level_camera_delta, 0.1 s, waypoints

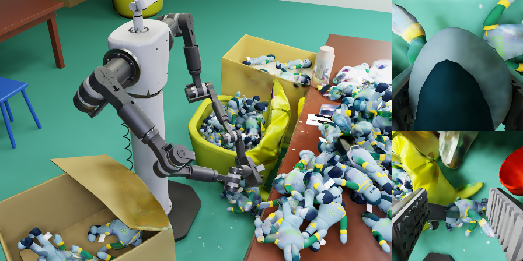R 304 1277 1506, 49 59 64, 37 53 -76, 46. L 276 1508 1686, 18 93 -32, -24 35 91, 45. Camera 1767, 0 56 83, 100 0 0

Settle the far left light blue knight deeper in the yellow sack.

R500500500501500500499 L500504499500501499455
